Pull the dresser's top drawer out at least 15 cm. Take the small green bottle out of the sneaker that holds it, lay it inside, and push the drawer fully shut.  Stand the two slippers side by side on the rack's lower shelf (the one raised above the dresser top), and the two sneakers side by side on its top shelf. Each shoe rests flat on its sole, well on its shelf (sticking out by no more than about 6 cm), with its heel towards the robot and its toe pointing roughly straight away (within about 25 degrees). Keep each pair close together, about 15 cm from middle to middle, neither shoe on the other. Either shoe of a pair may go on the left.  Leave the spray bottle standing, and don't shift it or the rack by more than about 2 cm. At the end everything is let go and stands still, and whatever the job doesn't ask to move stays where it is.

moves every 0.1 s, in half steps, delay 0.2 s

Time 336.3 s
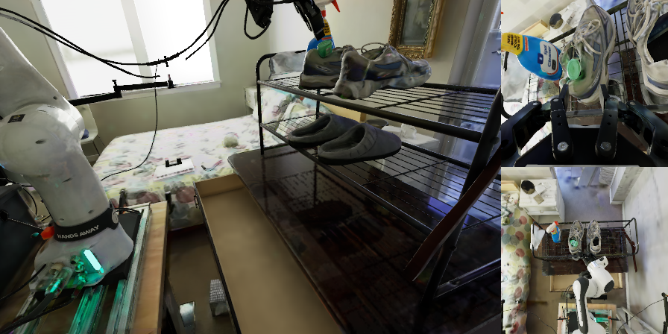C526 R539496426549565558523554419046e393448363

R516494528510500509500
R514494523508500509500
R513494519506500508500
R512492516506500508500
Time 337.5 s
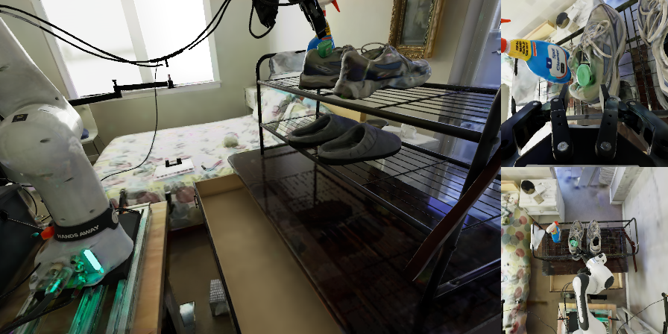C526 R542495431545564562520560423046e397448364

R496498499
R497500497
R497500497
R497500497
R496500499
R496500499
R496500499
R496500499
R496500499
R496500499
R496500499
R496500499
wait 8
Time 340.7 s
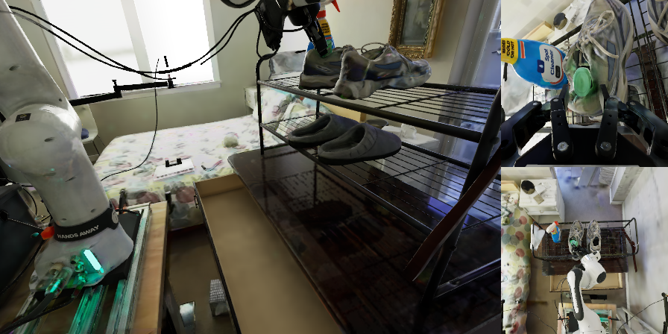C526 R546506440547564561518560422046e404449369

R527492508500502494460
R527494506498502493460
R525498508497502495460
R519500508499500496468
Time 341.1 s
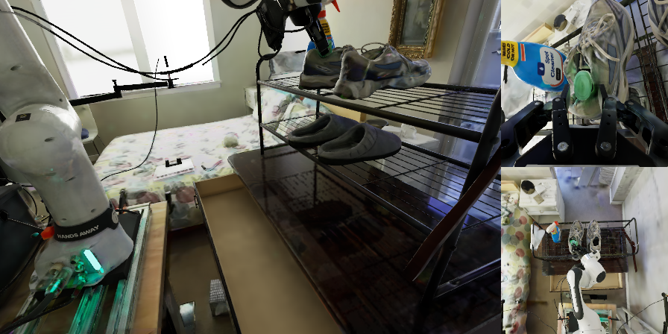C526 R547506440548563561518560422037e405449370

R511504505499500498476
R508504502500500500476
R506504500500502500476
R504504499
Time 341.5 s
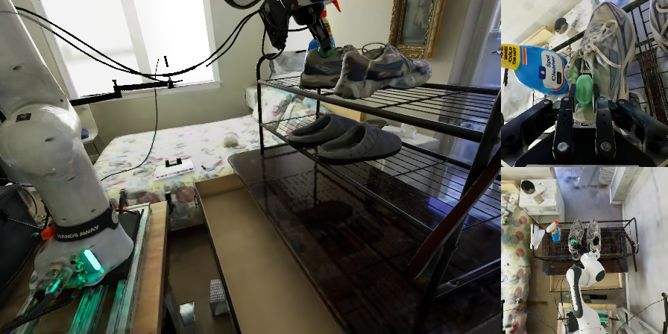C526 R549505441549563560520560422025e407449370

R503504497
R503504497
R503504497
R501480484
R499456468
R491418447
R479384425
R454376423
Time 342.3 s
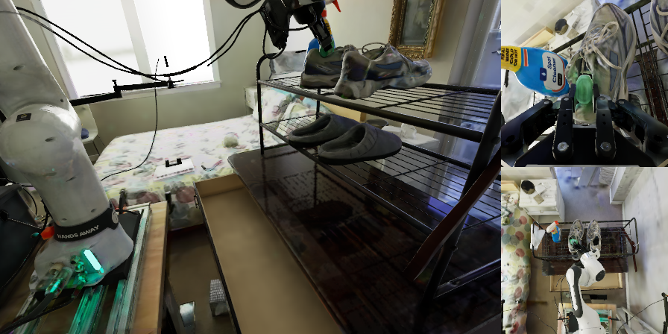C526 R550503441550562560520560422025e406449370

R432384429500498506490
R432424450500498508490
R442462470497498510490
R455492482497500510490
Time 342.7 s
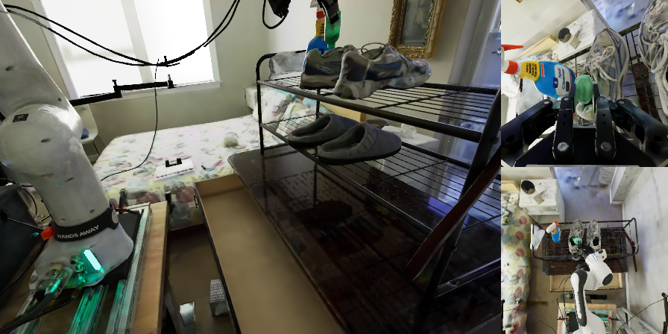C526 R550487432553560560521560422025e402448367

R465508485497500510490
R469512486497500510490
R469510486497500510490
R471504487498500508490
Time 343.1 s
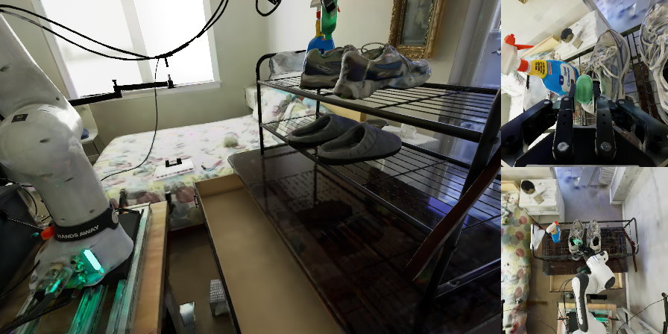C526 R547483431552560561521560423025e399448365

R474500488
R481496492
R489498496
hold
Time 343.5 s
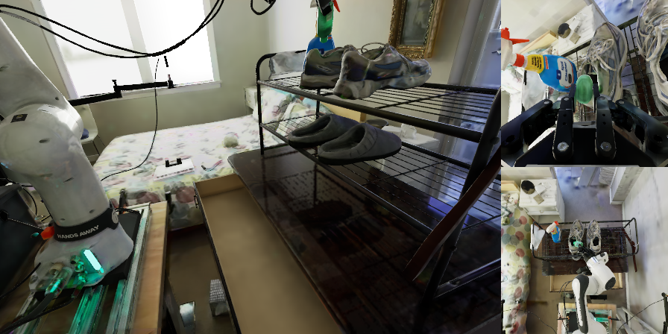C526 R544484429550562560519560422025e397448364

hold
R506502502
R506502502
R506500502
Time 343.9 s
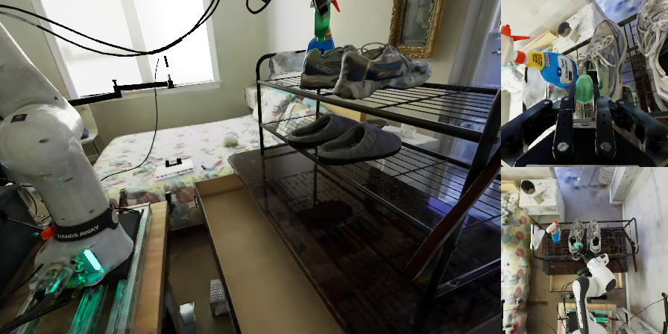C526 R543484429550563560519560422025e395448363

R506500502
R506500502
R506500502
R506500502
R506500502
R506500502
R506498502
R506496502
R506496502
R506494502
